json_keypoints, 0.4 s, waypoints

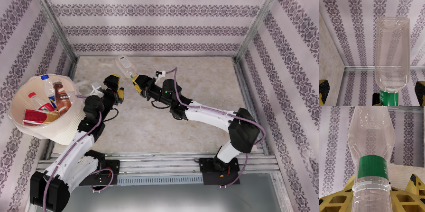R 300 109 321, 53 85 2, 5 -1 -100, 27. L 311 179 294, 91 -41 1, 0 0 100, 92. Camera -181 25 950, 49 -3 -87, -3 -100 2
{"right": {"points": [236.7, 6.9, 318.8, 298.7, 109.0, 344.9, 301.3, 108.6, 297.5]}, "left": {"points": [201.9, 229.0, 293.4, 310.9, 179.6, 350.1, 311.5, 179.3, 238.1]}}

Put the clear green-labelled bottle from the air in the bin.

{"right": {"points": [236.3, 7.3, 301.8, 302.6, 107.5, 311.0, 303.2, 106.7, 289.0]}, "left": {"points": [200.3, 228.0, 290.1, 308.5, 180.1, 350.0, 311.2, 178.3, 237.1]}}
